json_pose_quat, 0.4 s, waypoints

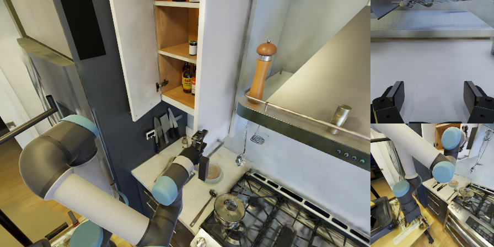R 498 -147 665, 97 23 -1, -1 0 -100, 60. Camera 26 -485 1154, 59 56 -58, 68 -73 0
{"arm": {"position": [0.498, -0.147, 0.665], "rotation": [0.554, -0.556, 0.439, -0.437], "gripper": 0.060}}

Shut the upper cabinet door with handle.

{"arm": {"position": [0.502, -0.118, 0.664], "rotation": [0.554, -0.556, 0.440, -0.436]}}
